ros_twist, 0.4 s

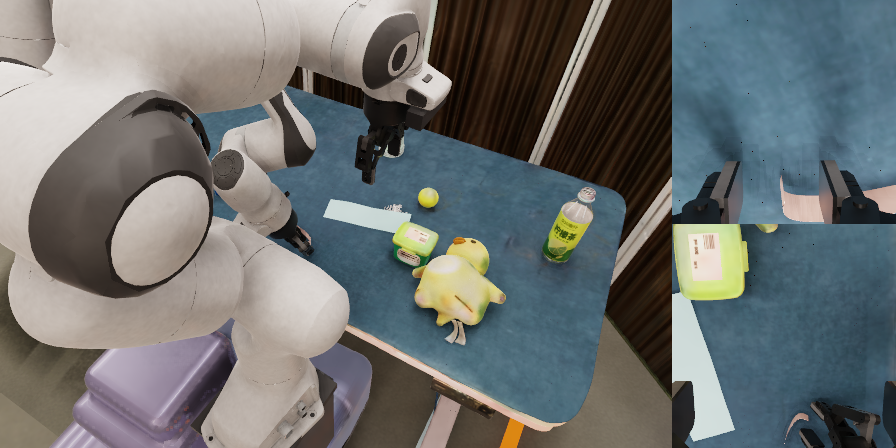R 331 -246 305, -1 0 -100, -100 -2 1, 85. L 287 -88 27, 39 -14 -91, 33 94 0, 35. Camera -225 -522 830, 56 37 -74, 56 -83 0

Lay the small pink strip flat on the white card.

right_twist: {linear: {x: 0.000, y: 0.000, z: 0.000}, angular: {x: 0.00, y: 0.00, z: 0.00}}
right_gripper: {position: 0.085}
left_twist: {linear: {x: 0.000, y: -0.001, z: -0.001}, angular: {x: 0.00, y: 0.00, z: 0.00}}
left_gripper: {position: 0.035}
